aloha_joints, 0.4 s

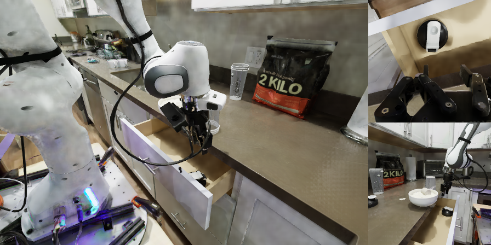R joints -28 -9 9 -165 10 164 -10, 362 -135 -5, 13 -4 -99, 29 96 0, 59. Camera -10 -486 380, 56 66 -49, 76 -64 1
[-0.491, -0.162, 0.165, -2.878, 0.172, 2.861, -0.172, 0.67]

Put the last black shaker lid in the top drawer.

[-0.375, -0.547, 0.123, -2.772, 0.092, 2.285, -0.116, 0.67]
